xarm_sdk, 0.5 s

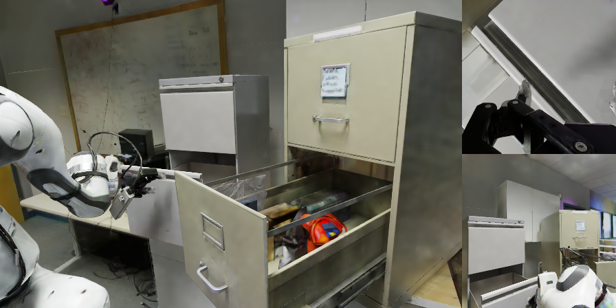R 498 203 309, 93 -28 -25, 2 71 -70, 80. Camera -176 -545 642, 81 53 -24, 53 -84 -5
arm.set_servo_cartesian([497.6, 203.3, 309.4, -109.9, 41.6, -120.1])
arm.set_gripper_position(850)

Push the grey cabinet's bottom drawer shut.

arm.set_servo_cartesian([543.6, 214.4, 316.1, -110.3, 42.3, -120.5])
